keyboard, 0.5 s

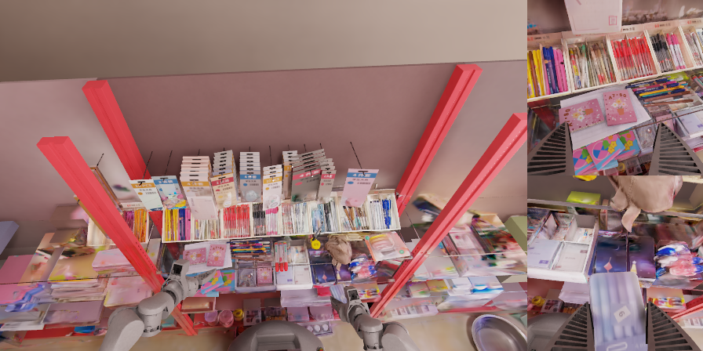R 306 1237 450, -3 79 62, 99 -7 13, 74. L -278 1044 498, 16 67 72, 98 0 -22, 117. Camera 1421, -2 72 69, 100 2 0

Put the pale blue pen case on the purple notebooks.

R> d27 f32 w42 i1 e8 j2 x14
